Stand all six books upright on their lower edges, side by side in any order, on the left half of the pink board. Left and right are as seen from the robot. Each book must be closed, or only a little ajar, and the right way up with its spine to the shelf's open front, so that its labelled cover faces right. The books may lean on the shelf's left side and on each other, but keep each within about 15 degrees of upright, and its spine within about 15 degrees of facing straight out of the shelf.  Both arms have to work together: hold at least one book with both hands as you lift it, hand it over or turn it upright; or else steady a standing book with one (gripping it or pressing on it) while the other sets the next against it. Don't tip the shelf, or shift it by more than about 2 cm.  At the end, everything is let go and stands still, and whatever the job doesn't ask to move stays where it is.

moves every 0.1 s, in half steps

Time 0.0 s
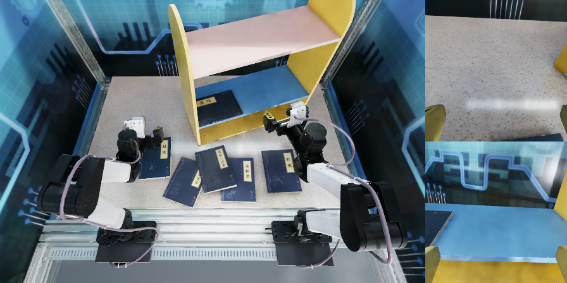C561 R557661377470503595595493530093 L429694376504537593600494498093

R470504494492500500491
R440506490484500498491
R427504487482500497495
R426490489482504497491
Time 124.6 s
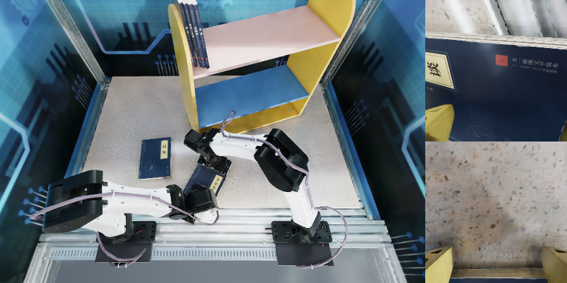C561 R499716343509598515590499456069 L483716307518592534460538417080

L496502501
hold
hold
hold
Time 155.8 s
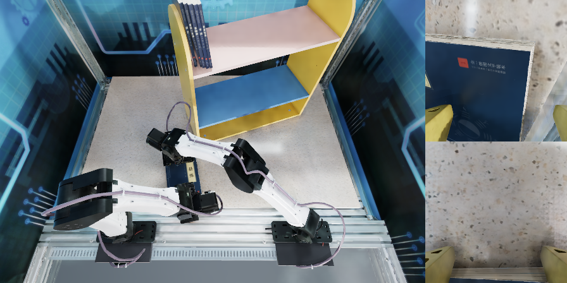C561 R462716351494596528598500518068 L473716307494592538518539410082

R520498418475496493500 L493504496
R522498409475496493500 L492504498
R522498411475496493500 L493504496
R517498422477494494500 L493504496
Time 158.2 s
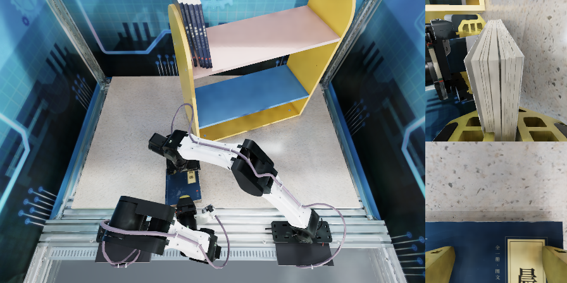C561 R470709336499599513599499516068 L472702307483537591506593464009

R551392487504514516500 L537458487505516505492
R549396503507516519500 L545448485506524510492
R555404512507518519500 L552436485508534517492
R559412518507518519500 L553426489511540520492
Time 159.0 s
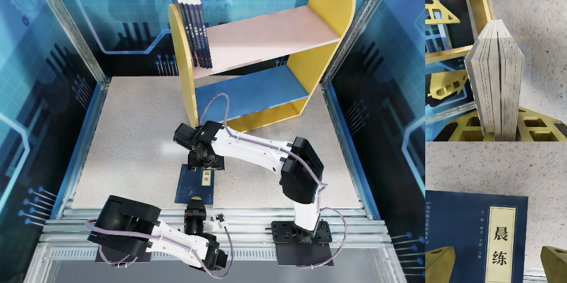C561 R492690330494599510600506501069 L483693304502535594487593466009

R545436526510514517500 L552432491513534512492
R550440524509512515495 L554432490514534510492
R556440523509514515495 L559430487514536508492
R571434521507516514500 L566422485515542506492
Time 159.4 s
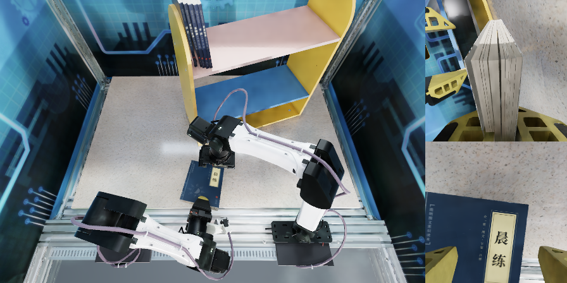C561 R501684330492599509599509495064 L489688303513535593475592469009

R553438525509512515500 L555430488514534502492
R552434522510512515500 L537446491522534535492
R557438519509512515500 L522464495530536568492
R563438519507512512500 L513470497532536581492
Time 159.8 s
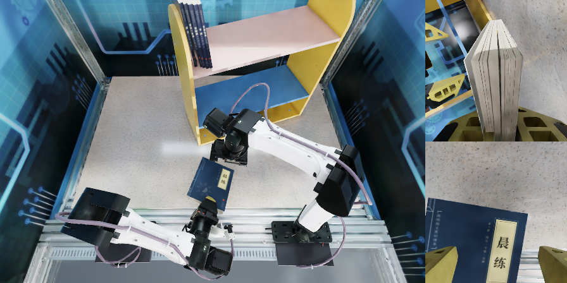C561 R509679331489599509598513488064 L494684302521534592459588476009

R558428522509518515494 L511470499538540597492
R546428521509516515494 L509470498539542601492
R532436519509514515500 L509470498537538593492
R506438522510514515491 L507470498529528562492
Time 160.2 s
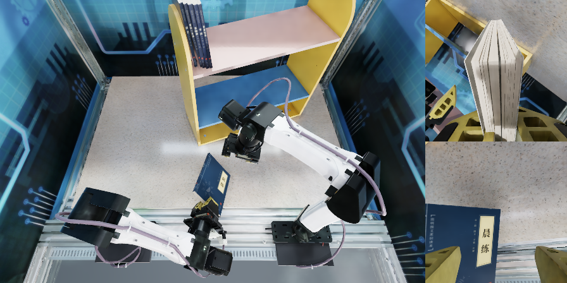C561 R518672331487599508597514478057 L495684301521534592418557498009

R485438527512514518491 L507470498522518533492
R474440528514514518495 L506470500517512515492
R475448531512514516500 L506470500513508506492
R476458527509512513500 L506470500512506501492
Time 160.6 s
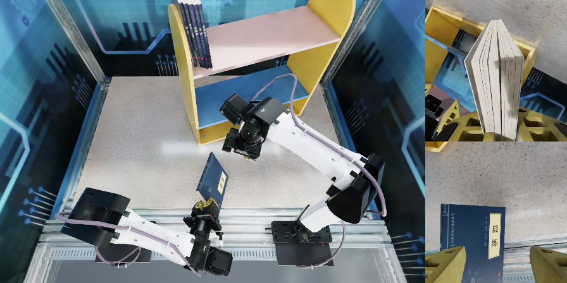C561 R516667332483598510594519472050 L495683301521534592412546503009

R476464527510512511500 L506470500511506497492
R474468526510510511500 L506472500509504496492
R474468526510510511500 L504478499507504496492
R478468527510508509500 L502484501503502495492
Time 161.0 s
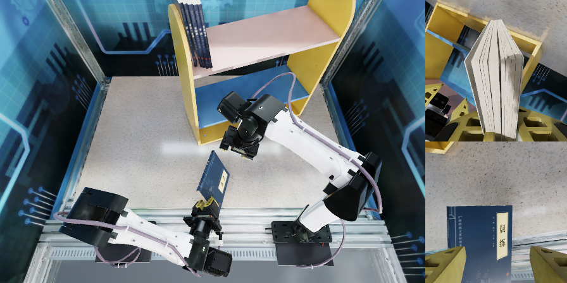C561 R514665333482598509593520468050 L495681301523530592412546507009

R483470526510506509500 L502490501
R487474526511504507500
R489476524513504507500
R489476526513502507500 L500504500
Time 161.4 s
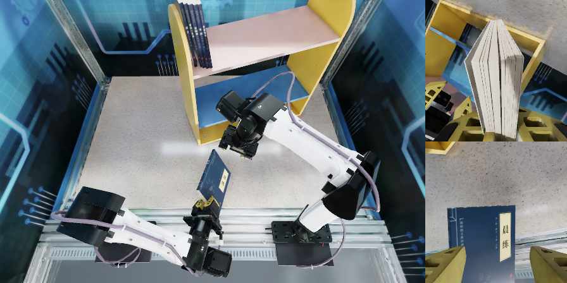C561 R513665333482598509592520467050 L496679301524529593412547508009

R489476526513502507500 L500504500
R489478524513502507500 L498504499
R492486521509502506500 L498504499
R496494515507502504500 L498504499
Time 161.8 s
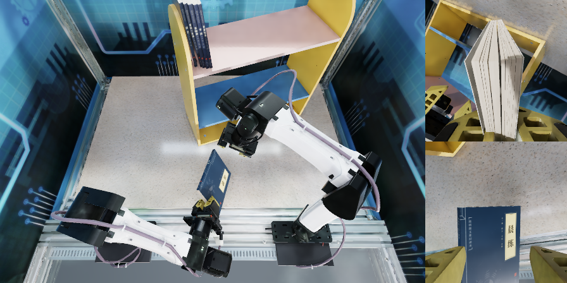C561 R512663334480597511592523467050 L496679301524529593412548508009

R496496514505500503500
R495494511505500503500
R495496509
R498496508
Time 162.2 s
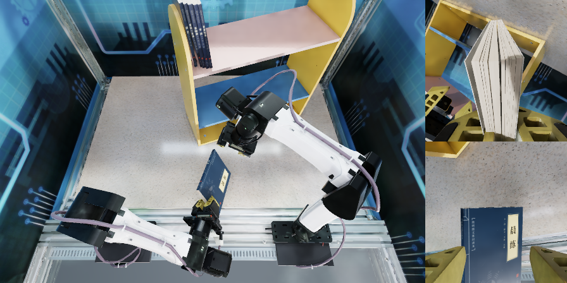C561 R512662334479597512591524467050 L496680301524529593412547508009

R500498506
R501498504
hold
hold
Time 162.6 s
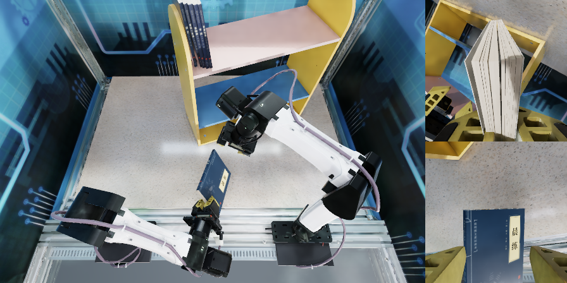C561 R511662335478597513591525467050 L496680301524529593413548508009

hold
R498512499 L500502500511512542492
R492524498498498501500 L500502500523524585492
R489536495494498500500 L500502500532536620492
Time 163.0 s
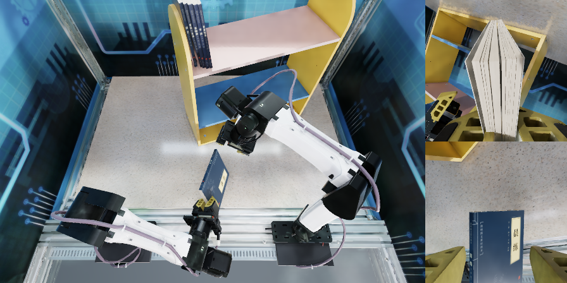C561 R511662336477596514591526468050 L496680301524529593408537512009

R490548489490498499500 L500502500537542640492
R484562483490498499500 L500502500529532609492
R477576477492498500500 L500502500518520571492
R474576474492498500494 L500502500510510540492
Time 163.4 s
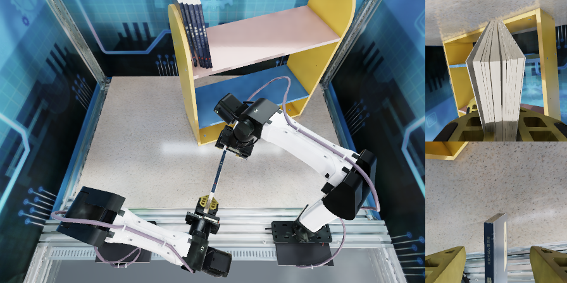C561 R510671335479597512591524468049 L496680301524529593406484529009

R471566476493498502494 L500502500506506524492
R476542483497500503476 L500502500504504518492
R485530488495502503479 L500502500505504514492
R491520487496502501465 L500502500503502511492
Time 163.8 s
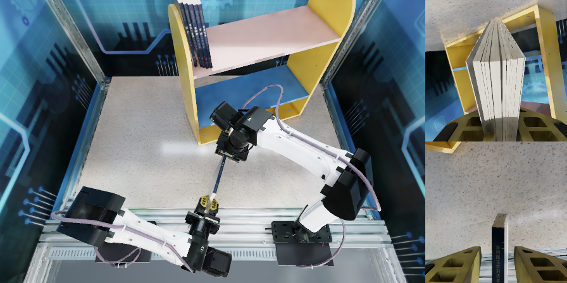C561 R507675334477597513591526468017 L496680301524529593408477531009

R495520486494500500475 L500502500502502507492
R496520484494500500491
R496518484494500500492
R496516484494500500491 L501500498501500502514
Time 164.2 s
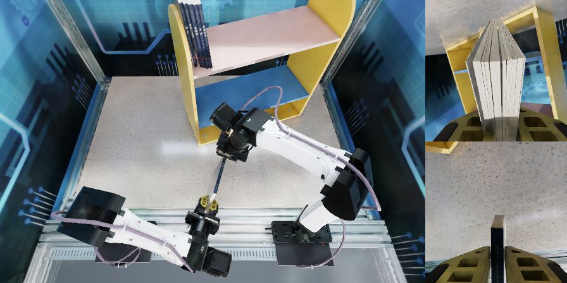C561 R507677334478597513591525468009 L496681301524530592408475531010

R495510486 L501496498502500499514
R501480502505502497492 L499492489502500499533
R507450520516504496492 L495492480499500498522
R517420531529502493492 L493492471497498497528
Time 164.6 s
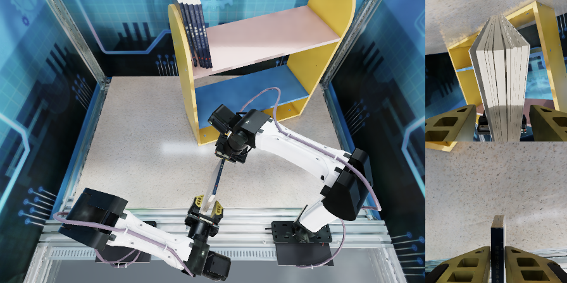C561 R506675334477596515591526468009 L496680299525528593410473533047

R525400531537502491492 L489490470495496495517
R530422520532502490492 L489494480495494495508
R541416511534500488492 L487498493495494497500
R547400508540498488492 L487500501495492497500
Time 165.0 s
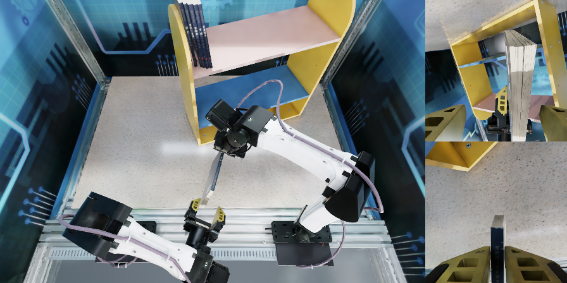C561 R506667337481594528592527472009 L495678296526527593410473533060

R543400509539498492492 L491502502495494497500
R545386510543496493492 L494504500493494496500
R551384511546496490492 L496504501492494498500
R547396510542496489492 L496504499494496498500
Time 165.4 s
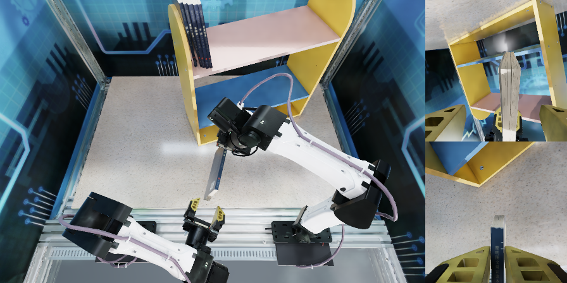C561 R508655337481588543593530479009 L495678296526526593409474532060

R552390508547496488492 L496506499494496500500
R556386509549496488492 L496508501494496500500
R554392508547496488492 L496508501
R558384509548498490492 L498506499
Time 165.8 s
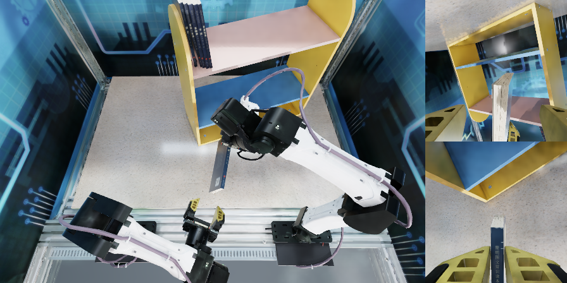C561 R511646337481581555594531487009 L495678296525528593408475532060

R560380510551498489492
R558386507549500488492
R560380508551500489492
R562376506551500489492
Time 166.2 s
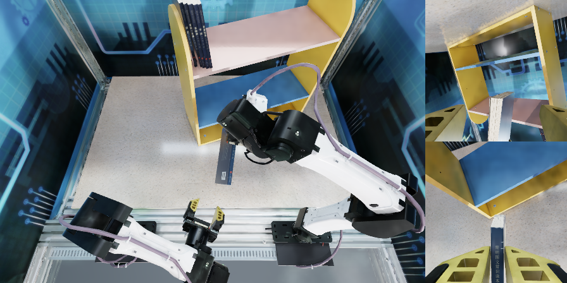C561 R514632337481569570595530497009 L494679296524529593408476531060

R562382508549502488492
R562376508551502489492
R564372507553502489492
R560378508550504491492
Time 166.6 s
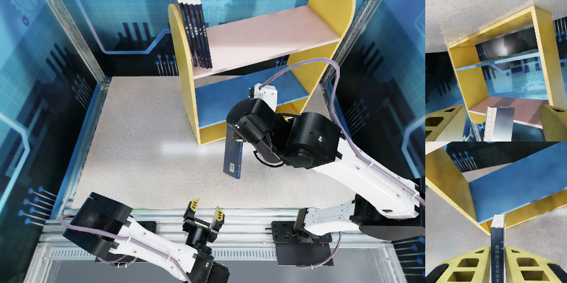C561 R517622337481558579597526504009 L494679296524529593408476531060

R558370509553504494492
R555360512557504496492
R548366513552504499492
R546358512555502502492
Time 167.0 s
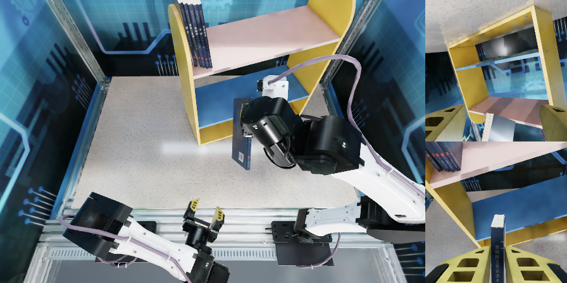C561 R521609337480542588597518513009 L494679296524529593408476531060

R544352514557502503492
R543364511553504504492
R538364514553504502492
R533368517554504500492
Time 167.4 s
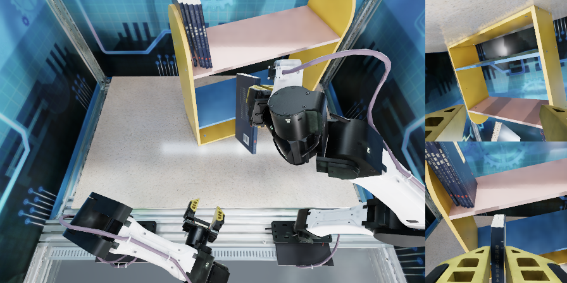C561 R522596338476525594597515521009 L494679296524529593408476531060

R529382516548504498492
R526376517549502501492
R526368517553502504492
R526378513548500505492
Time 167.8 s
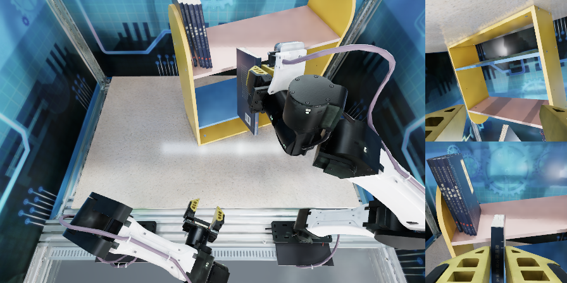C561 R521584342475506597597505525009 L494679296524529593408476531060

R519372513550496505492
R513366512552492506492
R511376511548492507492
R497378518550490505492
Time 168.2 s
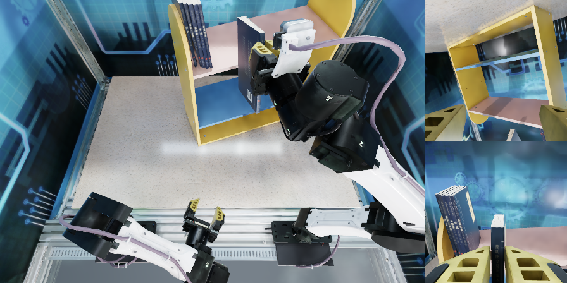C561 R521573346472490595596499528009 L494679296524529593408476531060

R486376523555488504492
R494390513546490506492
R490400516547490508492
R492406514547490510492
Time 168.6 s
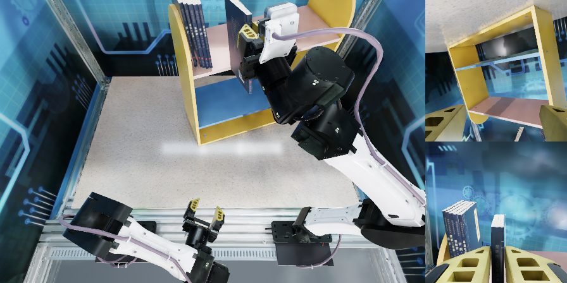C561 R515569352467481592594493532009 L494679296524529593408476531060

R498412514544494514492
R498436516536496512492
R495452509530496510492
R499460510527498509492
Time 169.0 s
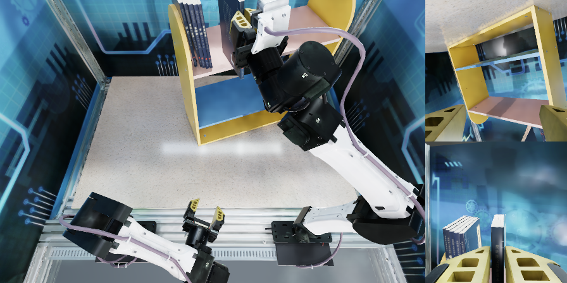C561 R511565358465469588593492535009 L494679296524529593408476531060

R504460507525500509492
R509460505523500508492
R512460501523500508492
R514458502523502508492
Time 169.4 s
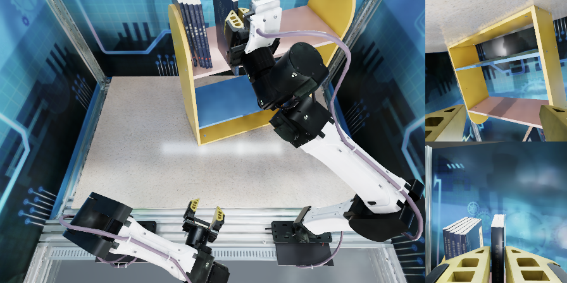C561 R509566361464466587593491535009 L494679296524529593408476531060

R512460501521502508492
R510464503521502506492
R513464499519502505492
R518462496517502505492
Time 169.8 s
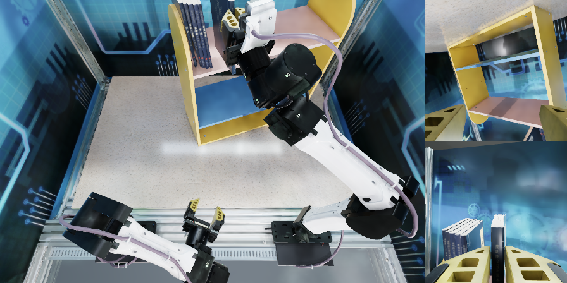C561 R507567362464465586593491536009 L494679296524529593408476531060

R520458493517502507492
R523456490517502507492
R523456490517502507492
R523458490517504507492
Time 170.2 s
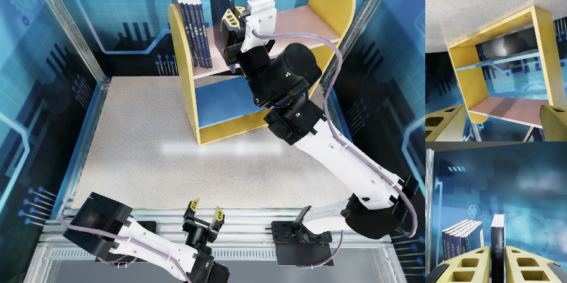C561 R507566363464463586593491536009 L495679296524529593408476531060

R521462491515504506492
R515468490511502505492
R511478490507500504492
R508486494
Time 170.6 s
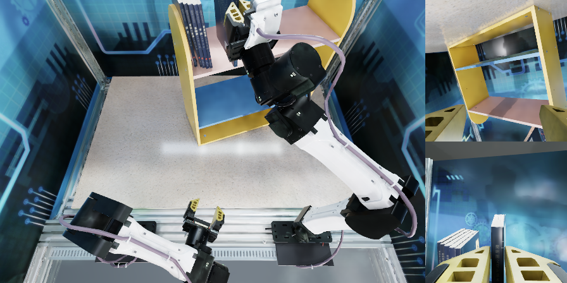C561 R509563362465458584594491534009 L495679296524529593408476531060

R505490495
R505492495
R505494495
R505494495
R505494497
R505494497
R505494497
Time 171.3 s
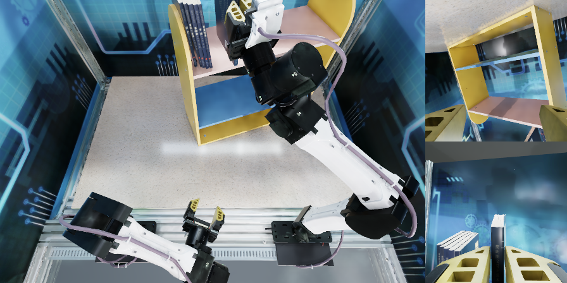C561 R509563362465457584594491534009 L495679296524529593408476531060

R503496497
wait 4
R487514517502500501492
R474526535
R459538547506500502492
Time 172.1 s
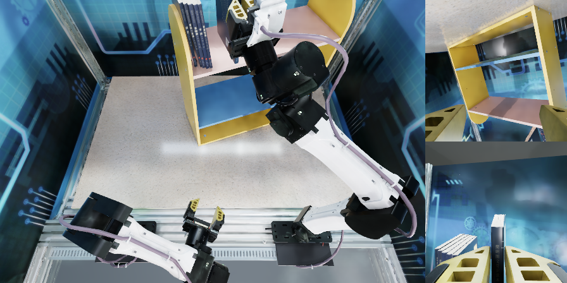C561 R510561362466455583594492534009 L495679296524529593408476531060

R443552557
R443556551
R443558543
R448552532501500496492
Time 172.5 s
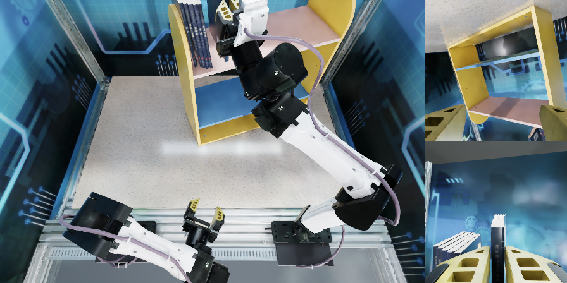C561 R504565368466454582594492534009 L495679296524529593408476531060

R450546526
R456546524
R455550521498500493492
R456552519498500491492
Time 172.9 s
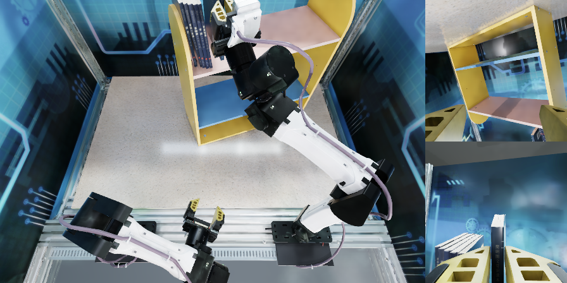C561 R502566369467452581594492534009 L495679296524529593408476531060

R457552520498500491492
R455556521496500491492
R453558521494500490492
R454560519494500490492
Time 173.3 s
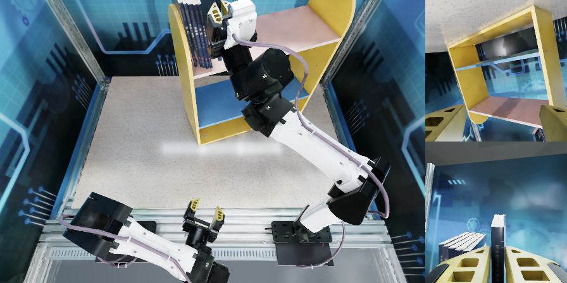C561 R500567369466451581594491534009 L495679296524529593408476531060

R457560520496500491492
R464556519496502493492
R466552520496502493492
R468548518496502493492
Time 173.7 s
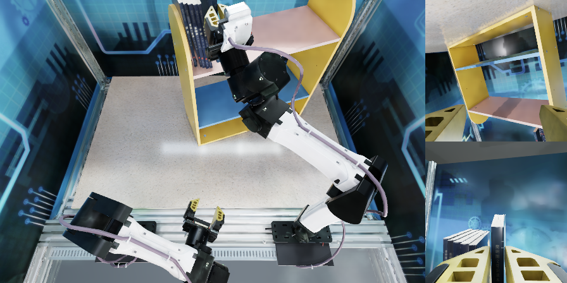C561 R499569370466451580594490534009 L495679296524529593408476531060

R471546517493502494492
R470546519493502494492
R470548519493502494492
R475544518493502494492
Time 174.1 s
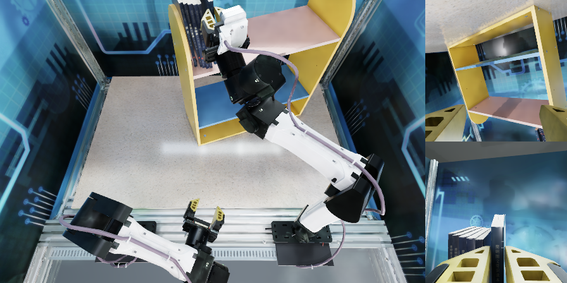C561 R496572370465453581593489534009 L495679296524529593408476531060

R486532515495502495492
R498510506
hold
hold
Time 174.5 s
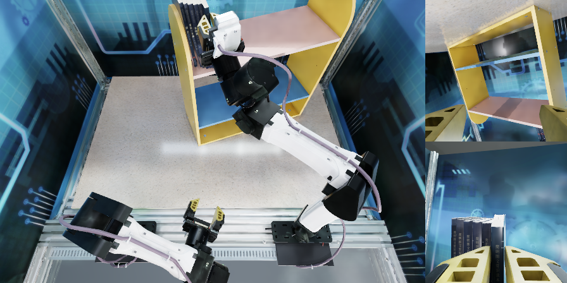C561 R494575372464454581593488534009 L495679296524529593408476531060

hold
R502500499500500500516
R502500499500500500516
R504500493500500500531
R505504491497500497518
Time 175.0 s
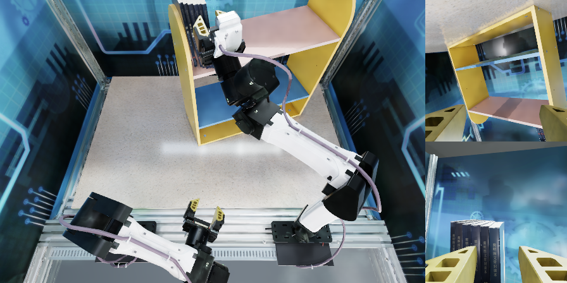C561 R495575371465453581593489534037 L495679296524529593408476531060

R510506472497500497526
R520500449499500498517
R538498427494500498511
R556492415491498502500
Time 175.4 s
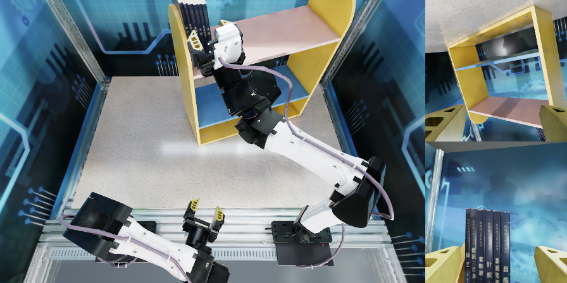C561 R496577364463455581593487536059 L495679296524529593408476531060

R550490435491500502500
R551514456480498497500
R542546476467494491500
R536578489454490486500
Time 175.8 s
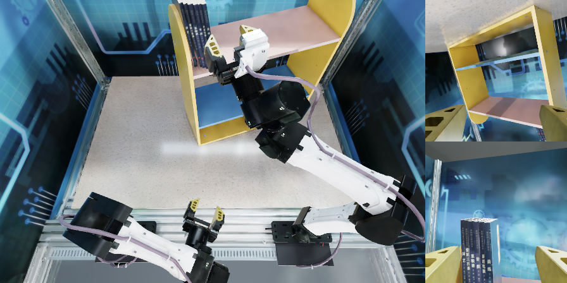C561 R505575355464457583593492537059 L495679296524529593408476531060

R533580492452488485500
R530576498456490488500
R516566502464492488500
R509566505468492489500
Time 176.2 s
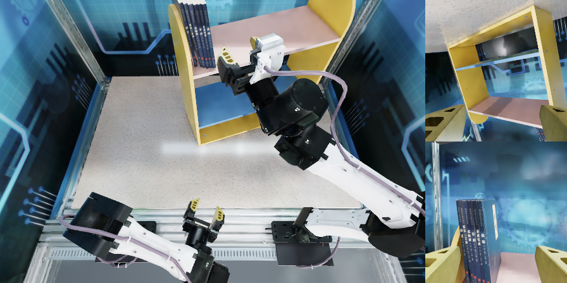C561 R510580353460470587591496540059 L495679296524529593408476531060

R505562503470490488500
R510554501473490491500
R514542495475490493500
R513538491479490494500
